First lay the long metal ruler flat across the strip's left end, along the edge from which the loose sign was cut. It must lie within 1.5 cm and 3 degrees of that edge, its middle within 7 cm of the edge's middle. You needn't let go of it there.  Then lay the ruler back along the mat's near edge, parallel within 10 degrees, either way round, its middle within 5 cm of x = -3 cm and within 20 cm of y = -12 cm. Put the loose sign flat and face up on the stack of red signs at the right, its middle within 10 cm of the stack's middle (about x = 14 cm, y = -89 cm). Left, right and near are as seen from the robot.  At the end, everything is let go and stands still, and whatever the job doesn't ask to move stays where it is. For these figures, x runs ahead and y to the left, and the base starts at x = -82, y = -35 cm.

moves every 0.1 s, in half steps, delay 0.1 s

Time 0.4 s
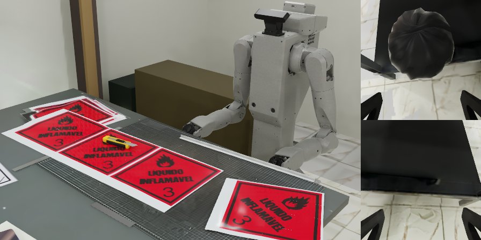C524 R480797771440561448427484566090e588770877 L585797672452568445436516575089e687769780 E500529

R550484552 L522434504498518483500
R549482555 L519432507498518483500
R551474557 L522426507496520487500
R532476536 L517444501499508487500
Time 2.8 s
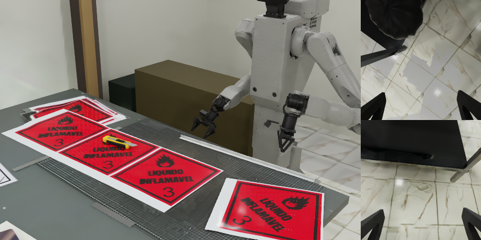C524 R524780821440562449427483566090e634722922 L611733688479595479519525595081e714723738 E500529

R497482494 L544420507501518477500
R496482493 L541424504500516479500e553358434
R497488494 L542422502500518479491e552354424
Re503498495 L545418503498520480491e550352418
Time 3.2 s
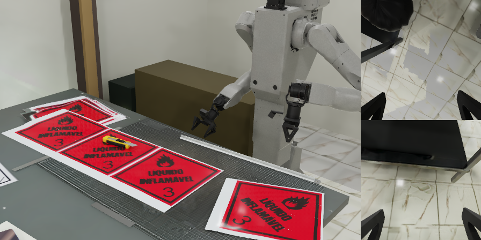C524 R524778821440562449427484566090e634714919 L617724690488598483532520593081e724701728 E500529

R501508499e506510497 L543424500497520481500e544364423
R500512500e503514497 L548424503498522480500e542346424
R501514501 L554416503500524476500e541334431
R501512501 L555414502498524477500e536338444
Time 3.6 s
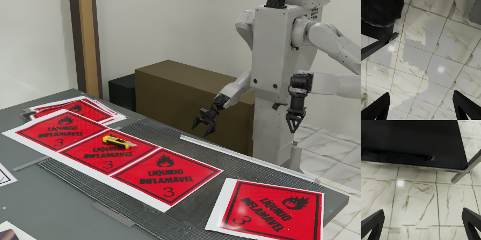C524 R524777820440561448426484566090e634713919 L624713693497599487544513589072e731678717 E500529

R500506500 L557410500497526476491e532344455
L555412499497524479491e529354466
L552418502500522479495e527364476
L551424503498520480500e525376483
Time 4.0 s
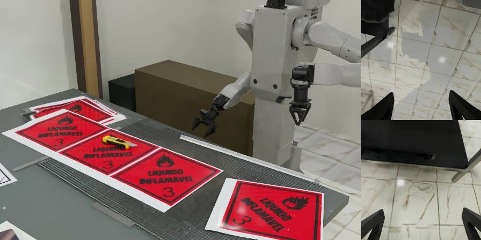C524 R524778821441562448426484566090e634713919 L629705693504599487554509584062e734662711 E500529

L548428503500520482500e525386489
L548430503500518482500e526392493
L548432503501518483500e526398496
L548436503501516483500e526402499
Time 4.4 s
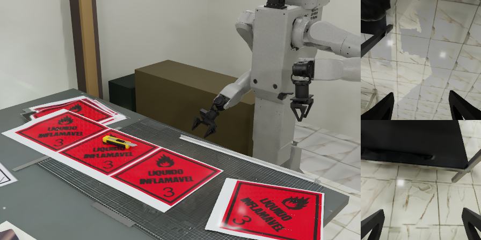C524 R524778821441562448426484566090e634713918 L631701694508599486559506581062e734654709 E500529

L548436503501516486500e527406503
L548438503501514486500e528410504
L548438503501514486500e528414507
L545442503501512486500e525418507
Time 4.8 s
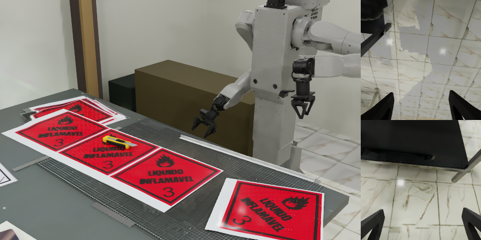C524 R524778821441562448426484566090e634713918 L633698695511598486562504579062e735649708 E500529

L542448502501510489500e526428509
L538452501501510489500e524436508
L535456501500508492500e523442511
L533460500500508492500e522450510
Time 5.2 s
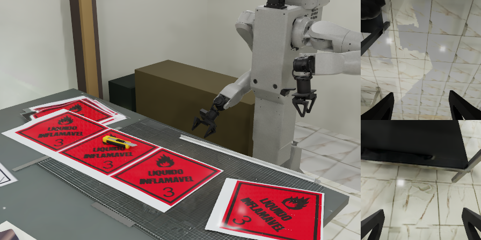C524 R524778821441562448426484566090e634713918 L634696695513598486564503577062e735645708 E500529

L530464500502506493500e521456511
L527468500500504494500e519464510
L523470498502504496500e518470511
L520474498e516476509
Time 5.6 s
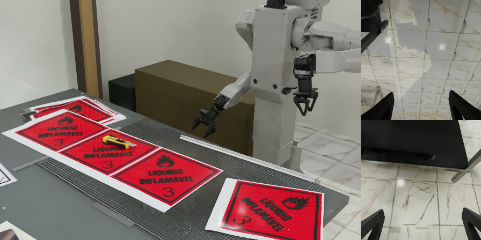C524 R524778821441562448426484566090e634713918 L636694695514598486565502576062e736642708 E500529

L516476497e514482509
L511480498e511486506
L507482496e508492506
L502486496
